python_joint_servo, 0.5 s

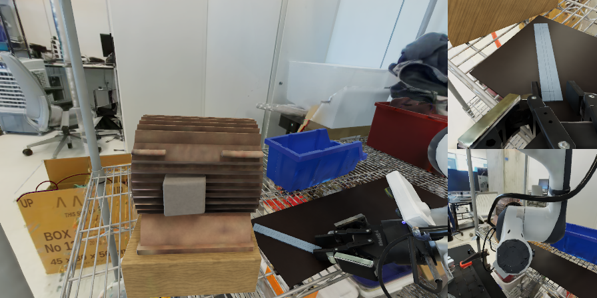R joints -22 45 19 -130 123 139 -2, 515 127 17, 54 64 -56, 76 -65 0, 36. Camera 267 423 365, 87 -27 -42, -26 -96 7
arm.servo_j([-0.377, 0.778, 0.340, -2.277, 2.149, 2.419, -0.032])
arm.gripper.move(0.036)

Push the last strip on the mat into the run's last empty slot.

arm.servo_j([-0.375, 0.784, 0.337, -2.272, 2.137, 2.420, -0.030])
arm.gripper.move(0.033)
